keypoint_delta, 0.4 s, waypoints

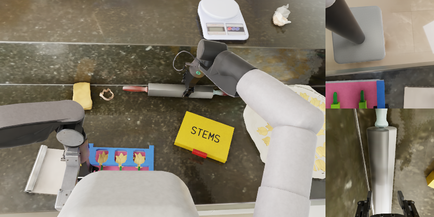R 154 779 639, -17 95 24, -1 24 -97, 49. L -162 802 273, 0 99 -15, -100 -1 -1, 15. Camera 846, 7 82 57, 100 -9 0

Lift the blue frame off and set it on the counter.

R504480472499519430493490525 L501481500516501502487501502
